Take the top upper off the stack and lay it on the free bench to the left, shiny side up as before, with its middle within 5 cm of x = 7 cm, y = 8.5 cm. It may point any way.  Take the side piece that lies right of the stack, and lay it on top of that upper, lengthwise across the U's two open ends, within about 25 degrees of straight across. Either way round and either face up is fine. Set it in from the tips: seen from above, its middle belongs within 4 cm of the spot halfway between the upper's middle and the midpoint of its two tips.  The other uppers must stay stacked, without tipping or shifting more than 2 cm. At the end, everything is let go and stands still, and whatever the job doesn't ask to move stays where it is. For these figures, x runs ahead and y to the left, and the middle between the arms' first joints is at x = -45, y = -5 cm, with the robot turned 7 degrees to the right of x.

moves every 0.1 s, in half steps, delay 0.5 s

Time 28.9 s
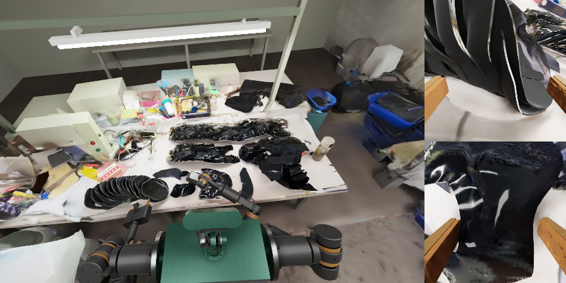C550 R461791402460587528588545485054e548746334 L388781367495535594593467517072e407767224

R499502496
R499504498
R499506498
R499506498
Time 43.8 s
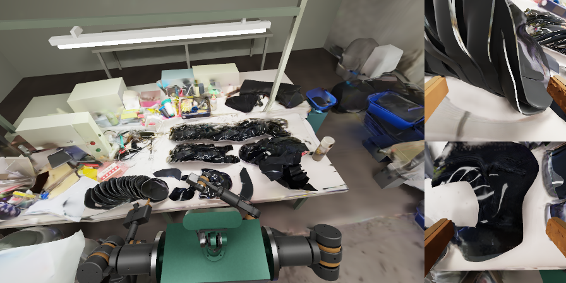C550 R463785392467591526586540468067e546747331 L388781367495535594593467517072e407767224

R500482500
R500494500
hold
hold
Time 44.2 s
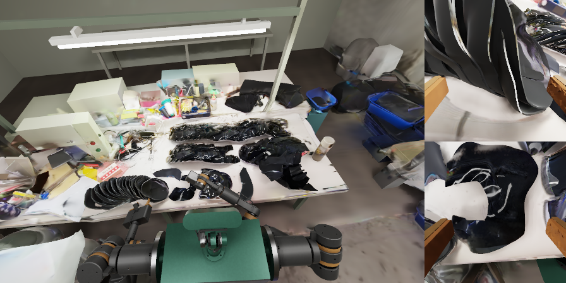C550 R463779392467591526586540468067e545745332 L388781367495535594593467517072e407767224

hold
R518502514501500498500e510502508
R569510550505500488500e539506531
R635518588507498480500e577510556
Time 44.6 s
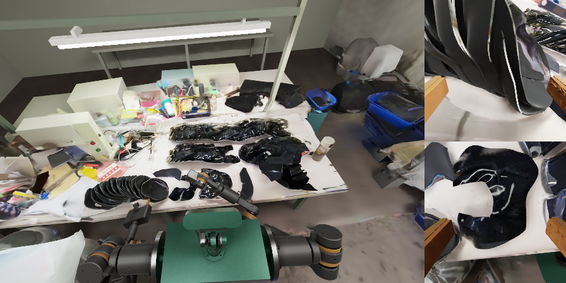C550 R463776392467591526586540468067e545744333 L388781367495535594593467517072e407767224

R689514612510496475500e612510572
R726504620511496470500e638504577
R747492613510496466500e649492570
R746480592506498469500e650482558
R718470567505498472500e637476540
R675472545502500477500e608478525
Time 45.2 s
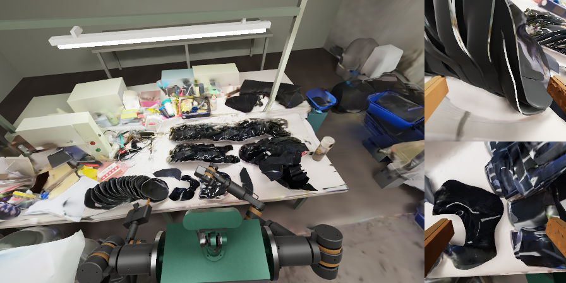C550 R483779405476593528590532471067e557745341 L388781367495535594593467517072e407767224

R605480522501500487500e565484512
R539492508e528496503
R509500502
hold
